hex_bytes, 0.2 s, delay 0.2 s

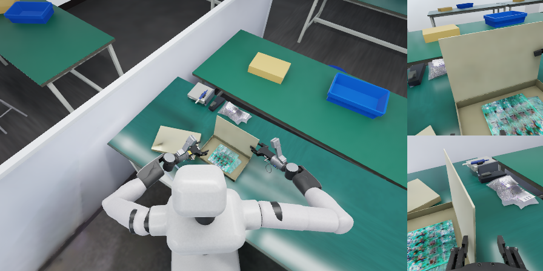R 311 1122 623, -57 32 76, 82 12 56, 46. L -2 1142 626, 69 43 58, 62 7 -78, 70. Camera 1256, 0 85 53, 100 0 0

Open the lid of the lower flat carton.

7C387C83E8247A08AD5C07E28047FB800800800007
